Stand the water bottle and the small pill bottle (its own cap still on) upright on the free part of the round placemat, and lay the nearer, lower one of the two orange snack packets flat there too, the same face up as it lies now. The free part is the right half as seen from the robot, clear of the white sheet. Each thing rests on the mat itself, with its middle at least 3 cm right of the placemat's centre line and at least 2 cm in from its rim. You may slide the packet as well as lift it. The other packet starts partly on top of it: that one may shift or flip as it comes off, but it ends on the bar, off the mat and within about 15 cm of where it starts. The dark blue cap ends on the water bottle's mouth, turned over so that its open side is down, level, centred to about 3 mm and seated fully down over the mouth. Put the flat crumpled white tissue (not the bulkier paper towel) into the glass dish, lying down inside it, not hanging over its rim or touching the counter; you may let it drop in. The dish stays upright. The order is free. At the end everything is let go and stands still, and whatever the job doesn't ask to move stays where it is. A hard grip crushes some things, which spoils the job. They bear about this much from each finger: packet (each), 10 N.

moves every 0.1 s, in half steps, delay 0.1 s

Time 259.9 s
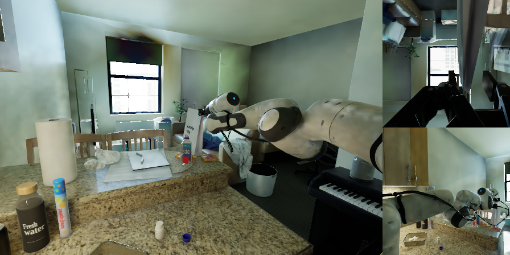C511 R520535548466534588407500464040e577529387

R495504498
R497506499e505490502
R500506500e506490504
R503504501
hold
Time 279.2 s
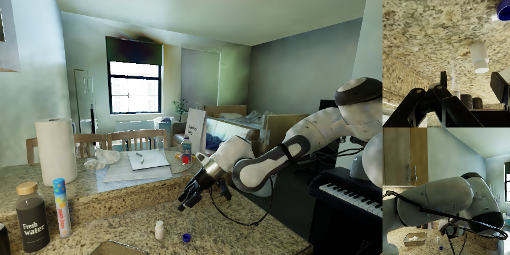C511 R491609413436576495507499400060e629512385

R474484477504486505500
R476482480506486504500
R476482482506486504500
R476482482506486504500
R476482480504486505500
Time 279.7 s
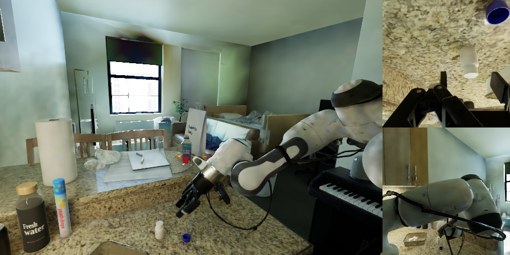C511 R490612409437577492511498401060e627513385

R476482480504486505500
R476482480504486505500e488496503
R476480482504486505500
R477478488504488505500
R480474494505490506500
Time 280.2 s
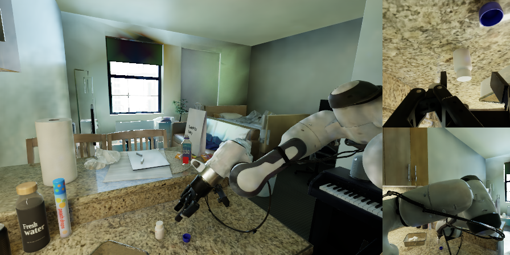C511 R489614406438578489514497401060e626514386

R481474498507490506500
R481472498507490506500
R481472498507492506500
R482472499504492505500
R487476500504494505500
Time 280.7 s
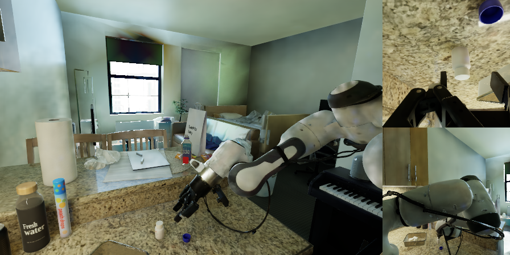C511 R487613405438577488516498401060e625514386

R494484501
R500494500
hold
R504500500
R504500500
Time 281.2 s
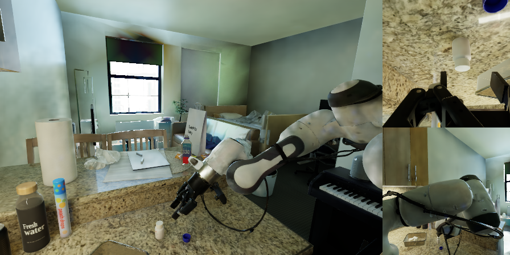C511 R486610405437576488519500402060e625514386

R504500500
R504500500
R504500500
R504500500
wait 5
R484520499
R469540494
R453556493
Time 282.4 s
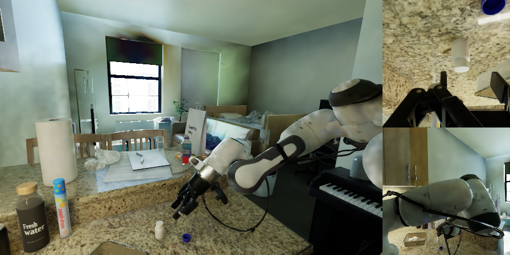C511 R486611405437577488519500402060e624513386

R441562496
R439554501
R443550504
R451544507
R459542507
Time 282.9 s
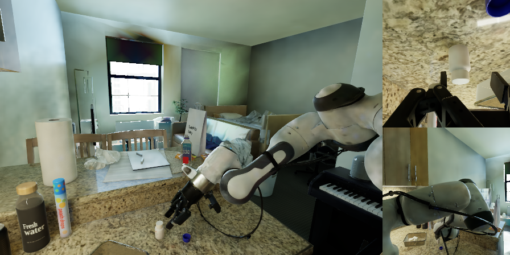C511 R480619403438577487520500402060e616516389

R463538506
R471530504e468530506
R470528502e469526505
R472528502
R472528502
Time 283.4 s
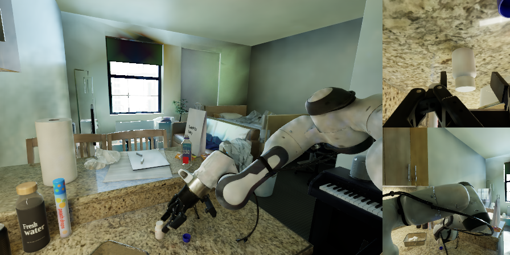C511 R477623403437577488520501402060e611519390

R471530500
R471530500
R473526499
R478522499
R480518500
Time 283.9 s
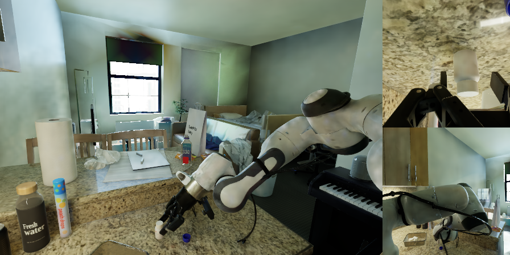C511 R475625403437577488520501402060e609519390

R483518501
R484518499
R484518499
R484516499498504501460
R488512499498502501460
